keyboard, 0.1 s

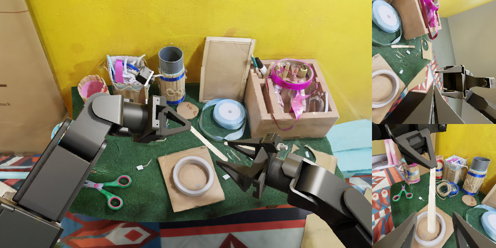R 118 573 299, -83 24 49, 51 0 86, 49. L 30 538 342, 91 39 13, 41 -88 -24, 0. Camera 738, 5 84 54, 100 -6 0

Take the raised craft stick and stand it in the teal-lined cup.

R> d8 f2 l1 L> a6 r2 w3 j1 x1
